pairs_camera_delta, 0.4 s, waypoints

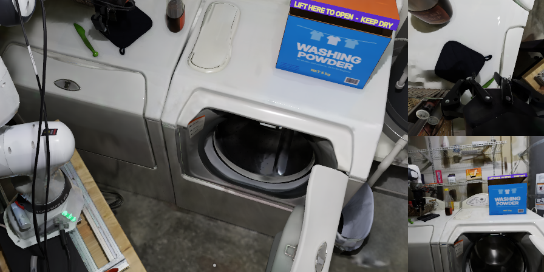R -307 -361 1377, 2 50 87, -27 84 -47, 55. Camera 1113, 0 -49 -87

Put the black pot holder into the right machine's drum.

position x=+30 y=+6 z=-9 rotation rx=+0.5 ry=-9.8 rz=-14.6 grip=-1
